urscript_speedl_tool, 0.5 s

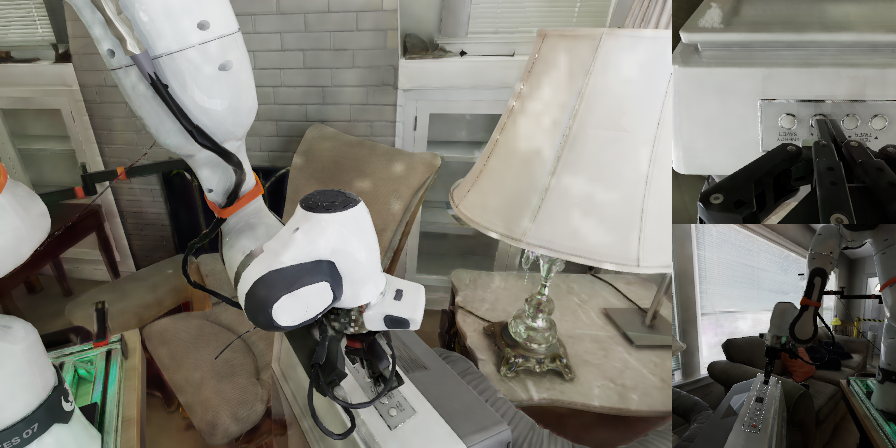R 58 510 427, 20 98 7, -44 3 90, 0. Camera 793, -1 46 89, 100 2 0

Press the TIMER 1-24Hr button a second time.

speedl(in_tool([0.000, -0.001, 0.026, 0.00, 0.00, 0.00]), a=5)
rq_move(255)
